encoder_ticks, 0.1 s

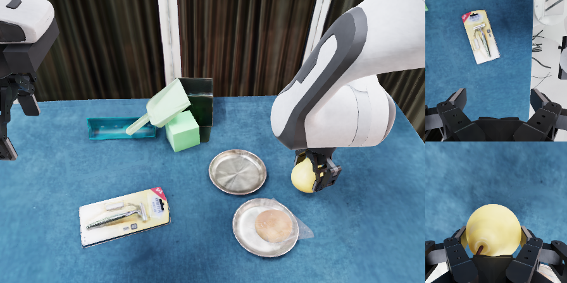R joints 4 13 -3 -147 1 161 25, 446 -245 50, 0 -1 -100, -94 -33 0, 66. L joints 0 -41 1 -154 1 111 46, 321 254 312, -2 1 -100, -100 2 2, 85. Camera -48 2 669, 70 -4 -72, -4 -100 2
2098,2197,2013,370,2065,3876,2336,66,2044,1579,2055,295,2059,3316,2573,85

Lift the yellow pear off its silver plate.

2089,2220,2018,381,2067,3887,2313,26,2044,1579,2055,295,2059,3316,2573,85
